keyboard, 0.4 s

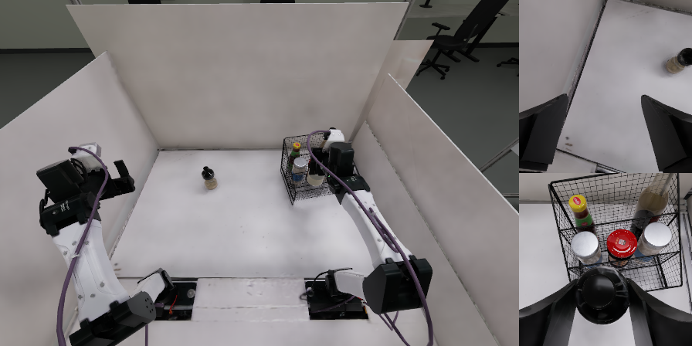R 225 575 520, -4 43 90, 100 0 4, 58. L -466 512 381, -25 46 85, 96 0 28, 92. Camera 850, -1 77 63, 100 1 0

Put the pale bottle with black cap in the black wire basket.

R> d88 f18 w27 e4 x40
